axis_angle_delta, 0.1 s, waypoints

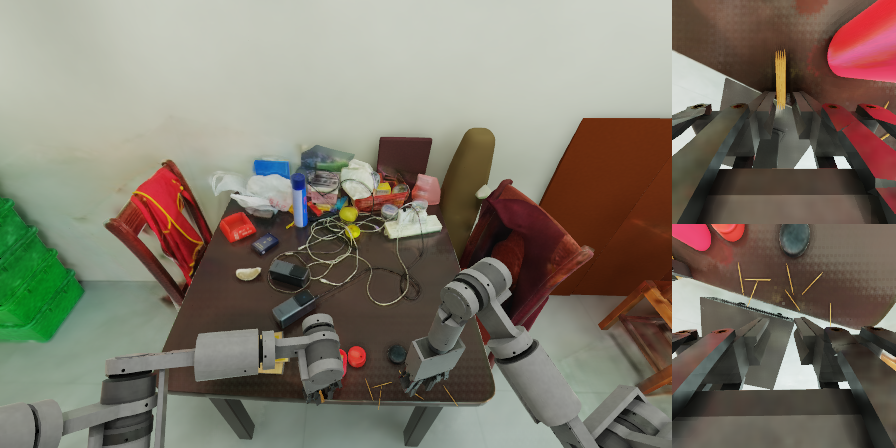R 386 -188 132, 0 1 -100, 28 -96 0, 27. L 408 35 15, 0 1 -100, 40 -92 -1, 19. Base. Camera 105 -1 900, 73 0 -68, -1 -100 0

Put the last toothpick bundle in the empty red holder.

right position: -0.1 -0.1 -0.1; rotation: 0.12 0.68 -0.72 0.1; gripper: 2.9
left position: 0.1 -0.1 0.0; rotation: -0.17 -0.10 0.98 0.5; gripper: 0.7
base: 0.0 0.0 0.0
